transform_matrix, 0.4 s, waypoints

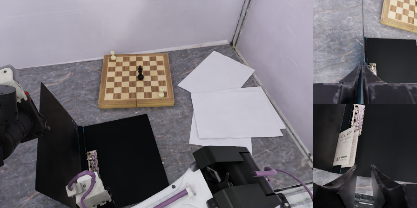R 103 96 94, 90 10 -41, 16 -98 11, 24. L 281 211 236, 86 -6 -51, 4 -98 20, 2. Camera -116 14 717, 62 -15 -77, -22 -98 1
right matrix: 0.396 0.157 0.905 0.103 0.162 -0.982 0.100 0.096 0.904 0.107 -0.414 0.094; gripper: 0.024
left matrix: 0.507 0.043 0.861 0.281 0.191 -0.980 -0.063 0.211 0.841 0.196 -0.505 0.236; gripper: 0.002

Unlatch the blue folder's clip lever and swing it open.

right matrix: 0.708 0.154 0.689 0.186 0.047 -0.984 0.171 0.127 0.704 -0.089 -0.704 0.084
left matrix: 0.525 -0.122 0.842 0.294 0.363 -0.863 -0.352 0.252 0.770 0.490 -0.408 0.222; gripper: 0.000
